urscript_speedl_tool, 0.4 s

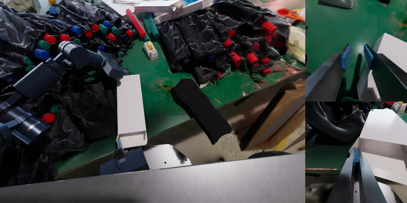R -141 589 101, -35 50 79, 91 0 40, 0. L -137 582 489, 57 76 32, 58 -9 -81, 27. Base. Head -6 63. Camera 619, 0 89 45, 100 0 0

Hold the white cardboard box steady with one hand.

speedl(in_tool([-0.012, 0.075, -0.023, 0.02, -0.02, 0.01]), a=5) # right
rq_move(255) # right
speedl(in_tool([-0.004, -0.013, 0.008, -0.42, -0.05, 0.82]), a=5) # left
rq_move(184) # left
set_base([0.000, 0.000, 0.000])
set_head([0.00, 0.00])
